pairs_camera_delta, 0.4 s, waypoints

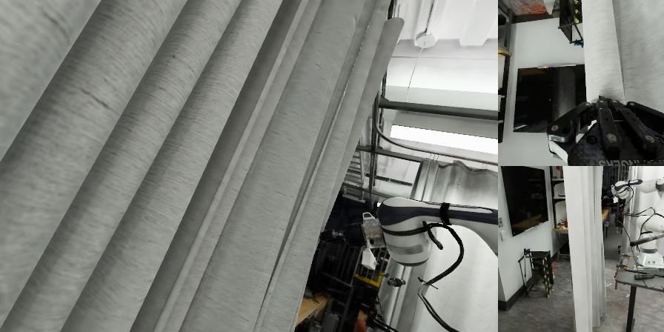R 229 259 853, -87 24 43, -49 -42 -76, 4. Camera 456, 41 -89 21

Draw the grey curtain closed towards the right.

position x=+3 y=+0 z=-1 rotation rx=+0.7 ry=+0.3 rz=+0.1 grip=+40
